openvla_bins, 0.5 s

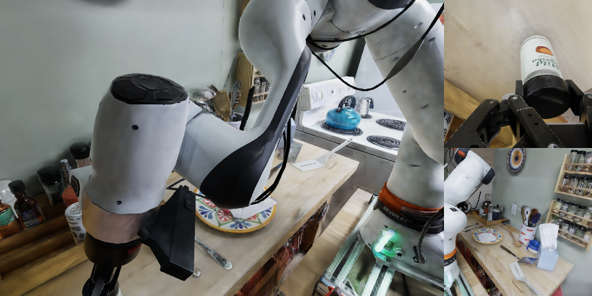R -190 229 346, -36 84 41, 8 46 -88, 50. Camera 472, 4 -89 -45

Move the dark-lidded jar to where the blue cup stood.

128 128 128 128 128 128 29
